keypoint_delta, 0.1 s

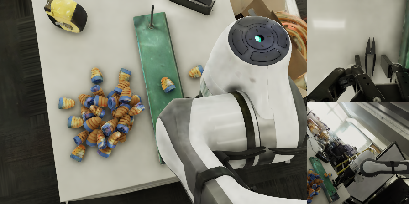R 119 688 168, 0 100 0, -98 0 -20, 39. Camera 700, 0 97 26, 100 0 0

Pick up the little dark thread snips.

R502501497496500496505500498
